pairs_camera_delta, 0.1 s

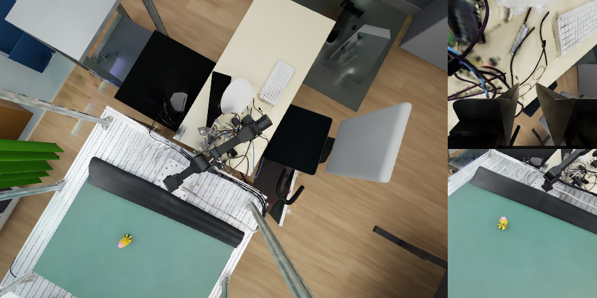R 198 -135 925, 34 -28 90, 74 -51 -44, 29. Camera 969, 0 -4 -100

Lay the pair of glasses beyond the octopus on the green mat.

position x=+1 y=+4 z=+8 rotation rx=-0.5 ry=-1.1 rz=-0.3 grip=+1
